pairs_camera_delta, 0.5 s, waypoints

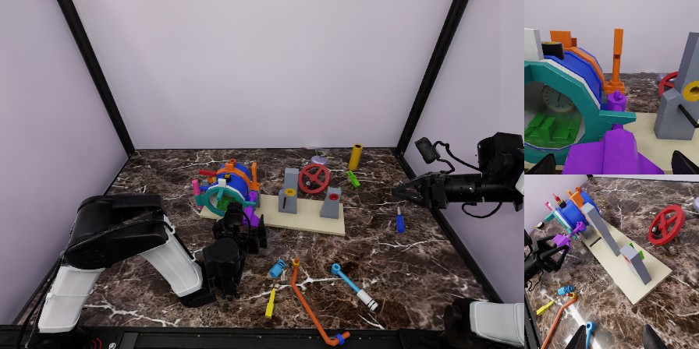R 320 36 593, -74 7 67, 65 -14 74, 42. L -46 119 701, 17 -62 76, 98 4 -18, 90. Camera 634, -2 -76 -65

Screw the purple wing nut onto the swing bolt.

R: position x=-1 y=+0 z=+0 rotation rx=-0.4 ry=+0.2 rz=-0.3 grip=+1 | L: position x=+0 y=-1 z=-1 rotation rx=-11.1 ry=+41.8 rz=-50.9 grip=-5
